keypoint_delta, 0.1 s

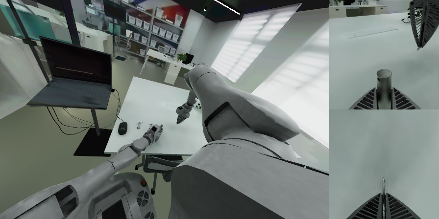R 333 606 610, 0 100 0, -43 0 90, 3. L 164 632 519, 48 36 80, 86 0 -51, 19. Base. Head -38 45. Camera 659, 20 61 77, 95 -31 0

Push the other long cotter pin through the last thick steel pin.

R500498499497501503501501495 L500500500483500510516500491 B500500500 E500499
